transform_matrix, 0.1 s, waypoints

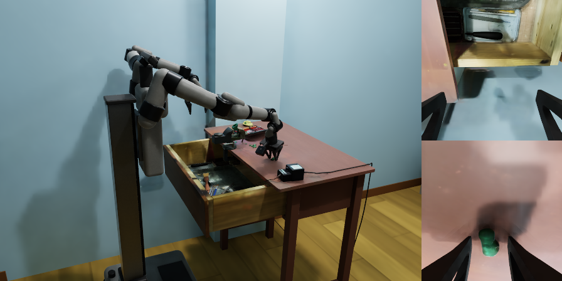R 560 -171 13, 22 10 -97, -43 90 0, 36. L 328 277 156, 0 1 -100, -100 0 0, 89. Camera -359 -1634 722, 35 87 -34, 93 -37 0
right matrix: -0.876 -0.428 0.221 0.560 -0.415 0.904 0.103 -0.171 -0.244 -0.002 -0.970 0.013; gripper: 0.036
left matrix: 0.004 -1.000 0.004 0.328 -1.000 -0.004 0.008 0.277 -0.008 -0.004 -1.000 0.156; gripper: 0.089

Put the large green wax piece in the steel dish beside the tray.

right matrix: -0.876 -0.427 0.223 0.561 -0.415 0.904 0.099 -0.171 -0.244 -0.006 -0.970 0.011; gripper: 0.000
left matrix: 0.010 -1.000 0.003 0.328 -1.000 -0.010 0.006 0.279 -0.006 -0.003 -1.000 0.160
